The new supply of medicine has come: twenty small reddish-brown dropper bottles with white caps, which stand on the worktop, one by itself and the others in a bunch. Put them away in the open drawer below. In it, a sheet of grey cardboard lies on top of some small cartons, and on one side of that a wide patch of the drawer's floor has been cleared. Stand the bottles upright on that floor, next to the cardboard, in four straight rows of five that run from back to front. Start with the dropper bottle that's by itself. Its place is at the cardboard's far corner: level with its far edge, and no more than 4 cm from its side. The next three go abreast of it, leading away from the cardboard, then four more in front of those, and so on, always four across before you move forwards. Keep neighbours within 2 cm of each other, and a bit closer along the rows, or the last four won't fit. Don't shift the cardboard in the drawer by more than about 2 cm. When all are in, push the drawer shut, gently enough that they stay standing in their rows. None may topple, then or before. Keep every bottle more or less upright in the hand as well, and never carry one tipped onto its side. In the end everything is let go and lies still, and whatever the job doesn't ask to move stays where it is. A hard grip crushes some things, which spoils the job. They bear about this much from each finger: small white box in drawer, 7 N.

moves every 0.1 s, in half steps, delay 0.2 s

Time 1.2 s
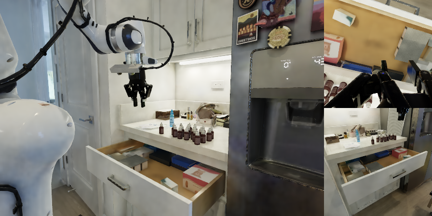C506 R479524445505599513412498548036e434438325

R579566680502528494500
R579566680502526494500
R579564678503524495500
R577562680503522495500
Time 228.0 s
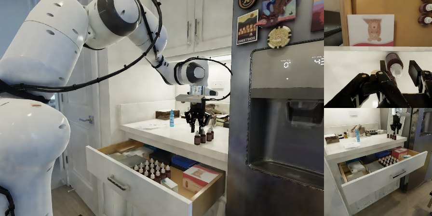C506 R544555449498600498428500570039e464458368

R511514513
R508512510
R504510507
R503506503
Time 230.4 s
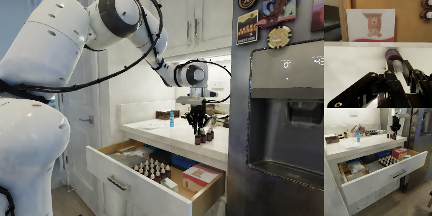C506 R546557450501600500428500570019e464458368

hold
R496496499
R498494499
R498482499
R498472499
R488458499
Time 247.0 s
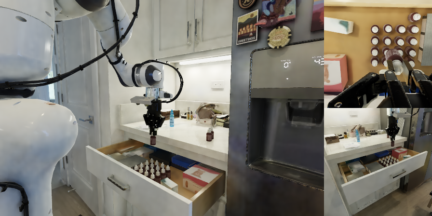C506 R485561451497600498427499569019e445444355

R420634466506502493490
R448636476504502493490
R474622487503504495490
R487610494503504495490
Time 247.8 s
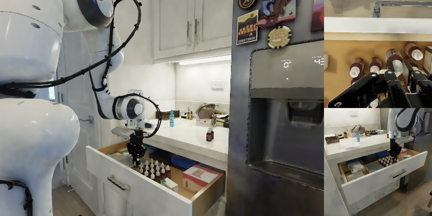C506 R471595445499600497427501568019e444450366

R488538507507504498490
R488532507506504500490
R487526509506504500490
R487522509506504500490
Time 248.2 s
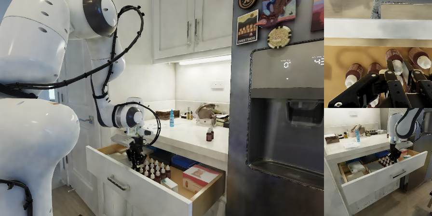C506 R471602445500600498427502568019e445453370

R487516509506502500490
R488510507506502500490
R488504507506502500490
R490500506506502500490
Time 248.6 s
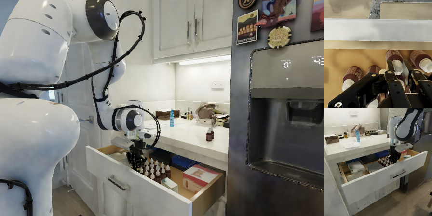C506 R470605446500600498427502569019e445455372

R490498506506502500490
R488500505506502500490
R489500501
R490502497
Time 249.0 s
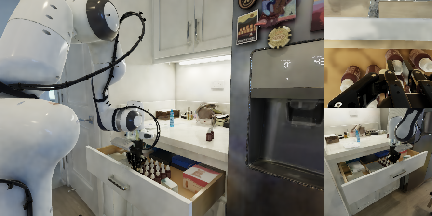C506 R470605447500600499427501569019e445455373

R494500492
R498500493
R499498496
R501496498
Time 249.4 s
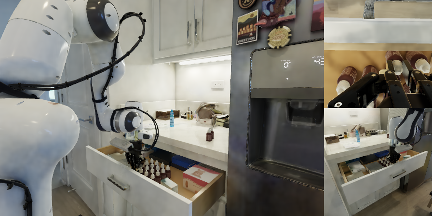C506 R469606447500600500428500569019e445455373

R501494498
R500494500
R500494500
R500494500
R500494500
R498496499
R499496498
R499498498
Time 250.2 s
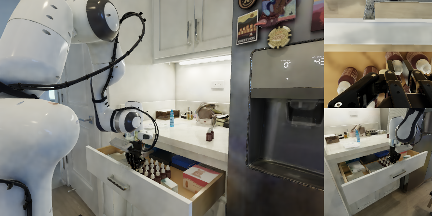C506 R469605447500600501428500569019e445455372

R499500496
hold
hold
hold
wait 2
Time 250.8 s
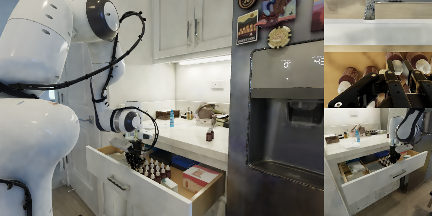C506 R469605446500600501428500569019e445455372

R500498500498500499514
R500500500498500499510
R500500500498500499510
hold
hold
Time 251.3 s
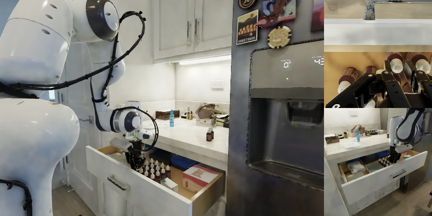C506 R469605446500600501428500569029e445455372

hold
hold
hold
hold
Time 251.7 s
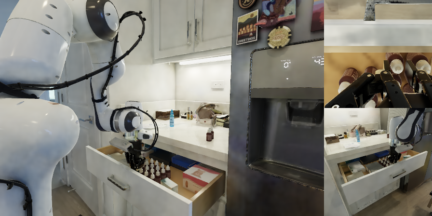C506 R469605446500600500428500569029e445454372

hold
R503500503
R504490501
R504482501
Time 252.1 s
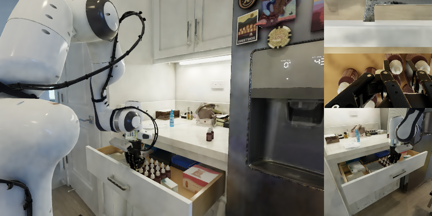C506 R469605446500600500428500569029e445454372

R502456501
R502432501
R504392499
R507362498
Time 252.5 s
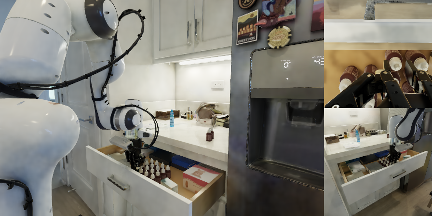C506 R469601447500600499428501569029e444452369

R525336500
R543322501
R575330505502500499507
R601344510504500499507
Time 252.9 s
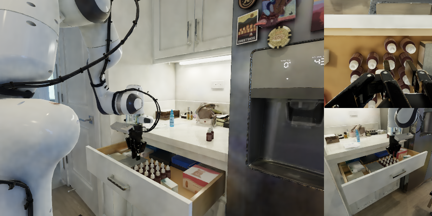C506 R472580448500600499428501570029e443446358

R632374518504498499505
R651400523502494499500
R667428532502492499500
R676446540503492497500
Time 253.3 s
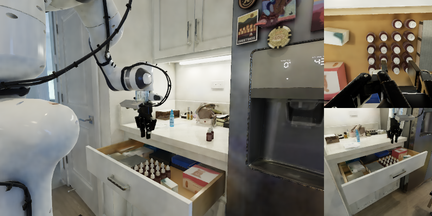C506 R488556449502600501430500572036e443442349

R681468550503492497500
R686484557502492499500
R688498562504492499500
R689506567504492501500
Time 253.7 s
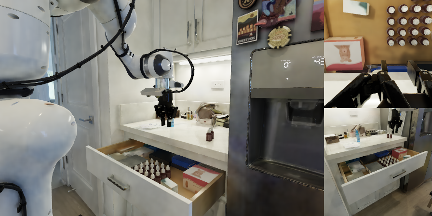C506 R514545451506600503430502572036e449445353

R691514567506492502500
R691518569506492502500
R675526567506492502500
R659530565506492500500
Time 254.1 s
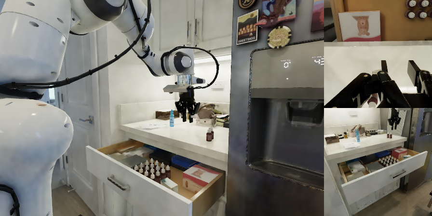C506 R544542456508600504431502572036e460454364

R621542557506492502500
R590548551506490502500
R555544543505490503500
R530536535505490503500
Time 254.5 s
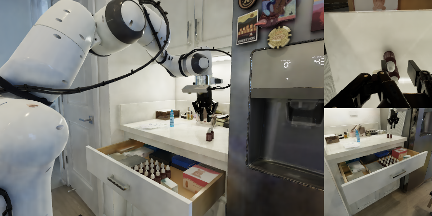C506 R561544460510599505431503572036e469464372

R515526529505492505500
R510522523507492506500
R508520519507492506500
R508522517507492506500
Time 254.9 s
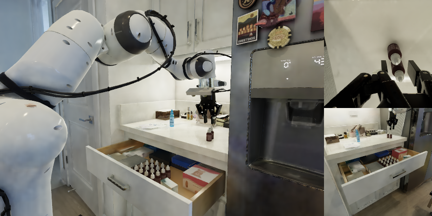C506 R563545461510599504430504572036e472468374

R509524513505494505500
R508518510
R504510507
R501502504
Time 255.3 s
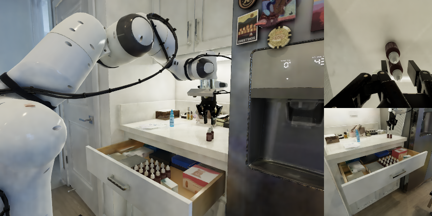C506 R564548463507600507428500570036e473470375

R497496503
R496494501
R497496497
R497498495
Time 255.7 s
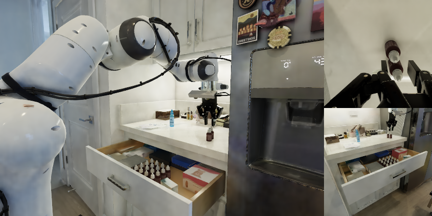C506 R564548464507599508428500569036e474471375

R497498495
R497498495
R497498495
R497498495
R497498495
R497512495
R499524496
R499534496
R501540498
R503540503
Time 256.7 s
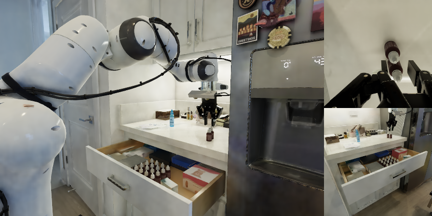C506 R564550463506600507428500569036e474471375

R506536508
R507532512503500495500
R507530514503500495500
R507524514503500495500
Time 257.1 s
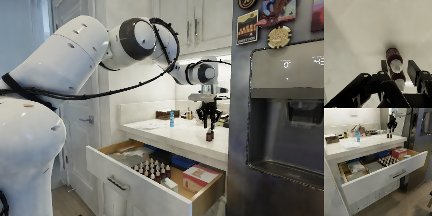C506 R563554462505600506428500570036e474472375

R507518514503500495500
R509514515503500495500
R509512515503500495500
R505510512
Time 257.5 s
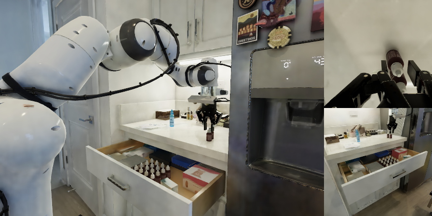C506 R563555462505600506428500569036e474472376

R504508507
R503504503
hold
hold
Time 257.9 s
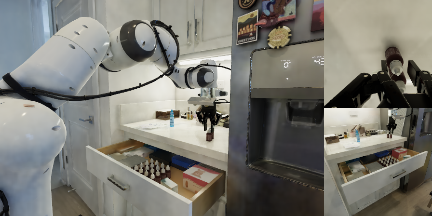C506 R564557464507599507428500569036e474472376

hold
hold
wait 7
R498498499500500500465
R498498499500500500465
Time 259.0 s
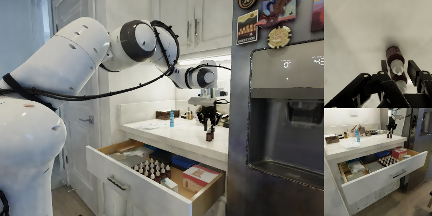C506 R564557464507599507428500569036e474473376

R498498499500500500468
R498498499500500500478
R498498499500500500482
R498498499500500500482
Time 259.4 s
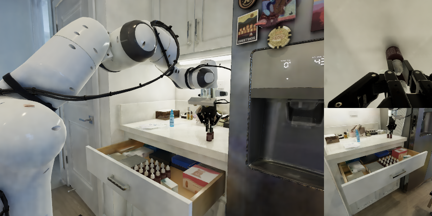C506 R564557464507599507428500569019e474472376

R498498499500500500482
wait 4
R498496499
R498494499
R498482499
R499470498
R487456494
R474448489
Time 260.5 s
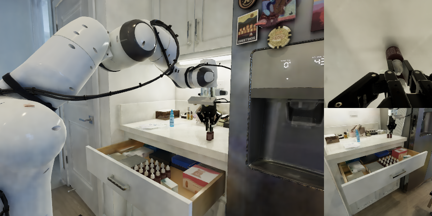C506 R564555464508599508428500569019e474471376

R436458477
R400472463
R357490446
R329500434
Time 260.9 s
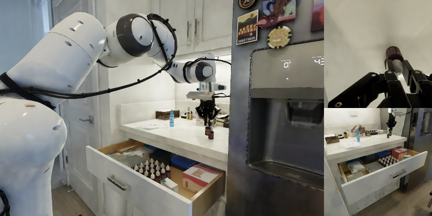C506 R559548464507599509428499570019e469466373

R313510426
R303516417
R304524413
R306530411
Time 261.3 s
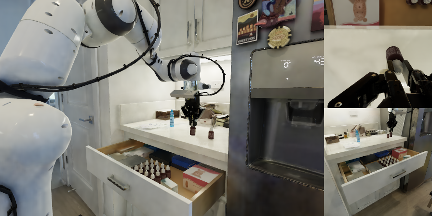C506 R535549460506600507429500570019e458454364

R311540417
R316546422
R327564427
R335578434
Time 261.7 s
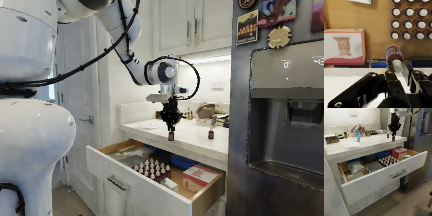C506 R507555450506600506429500570019e447444352

R360602442
R380622452
R420632466
R452634479
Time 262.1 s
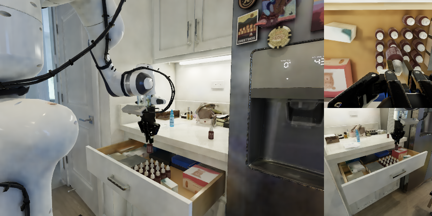C506 R483569441506600506429500570019e442441346

R483624495
R500616506
R506600516
R507588520
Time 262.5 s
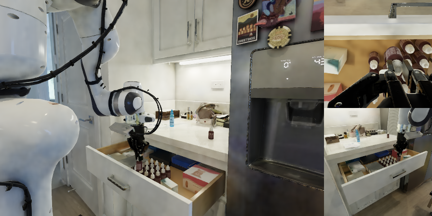C506 R476587436506600507429500570019e443443352

R506572522
R506560524
R507550527
R507542527
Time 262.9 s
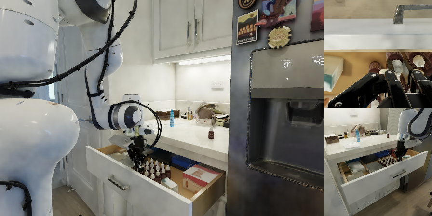C506 R476598436507600507428500570019e444447361

R507536527
R508534525
R508526525
R508518523
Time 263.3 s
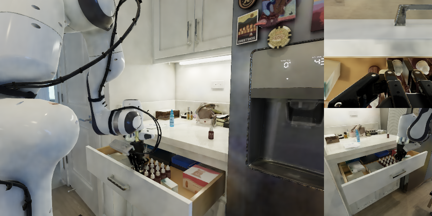C506 R476602436507600507428501570019e445450365

R506514522
R506510522
R507510520
R507510520
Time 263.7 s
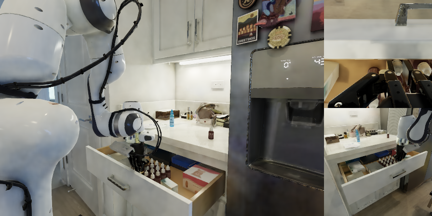C506 R476604437507600506428501570019e446451367

R506510518
R505508512
R504506507
hold
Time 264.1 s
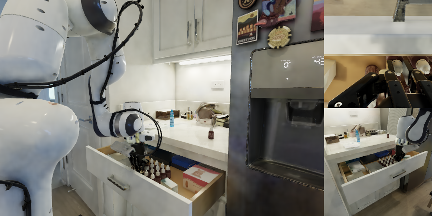C506 R476605439508599507428501569019e446452368

hold
R499496498
R499496498
R499496498
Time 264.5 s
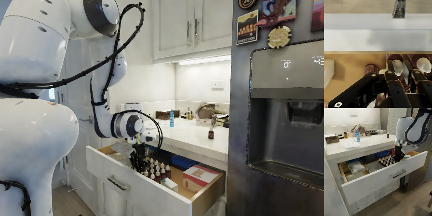C506 R477605440508599507428501570019e447452369

R499496498
R499496498
R499496498
R499496498
R499496498
R499496498500500500514
R499496498500500500510
R499496498500500500510
R499496498
R499496496
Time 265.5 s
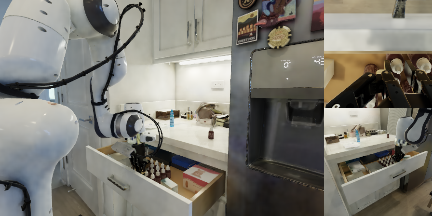C506 R477605440508599507428500570029e447452369

R497498495
R497500495
R497500495
R499500496
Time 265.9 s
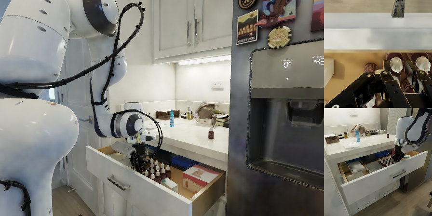C506 R477605440508599507428500570029e446452368

hold
hold
R500490500
R500482500
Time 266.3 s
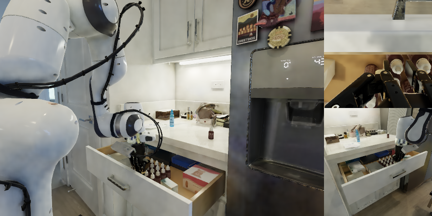C506 R477605439508599507428500570029e446452368

R500454500
R499430498
R503390497
R505358495
R525332498
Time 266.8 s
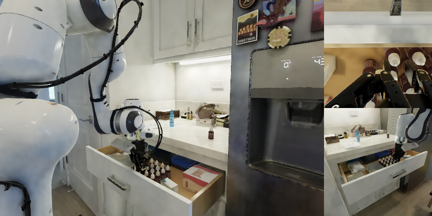C506 R477598441507599508428499570029e445448362

R547318504
R581326515498498499507
R608340529499496498507
R638370541499494498505
